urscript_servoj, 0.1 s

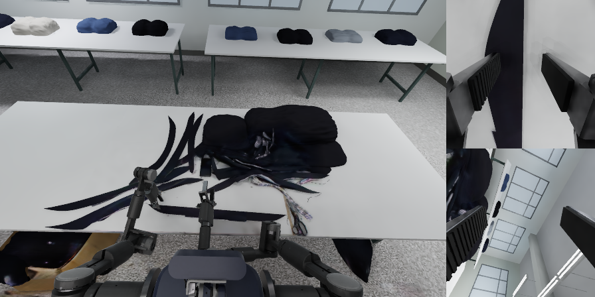R joints -52 109 7 -100 -58 101 -51, 486 32 335, 100 -2 4, -3 38 92, 75. L joints -121 -95 100 -88 -10 119 -103, 531 349 23, -2 -14 -99, 100 -6 -1, 46. Camera -53 -17 1211, 67 -1 -74, 1 -100 3
servoj([-0.9148, 1.9021, 0.1239, -1.7449, -1.0169, 1.7672, -0.8854]) # right
rq_move(0) # right
servoj([-2.1180, -1.6595, 1.7402, -1.5292, -0.1763, 2.0686, -1.7900]) # left
rq_move(99) # left

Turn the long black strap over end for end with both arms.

servoj([-2.1151, -1.6582, 1.7408, -1.5277, -0.1763, 2.0638, -1.7890]) # left
rq_move(123) # left
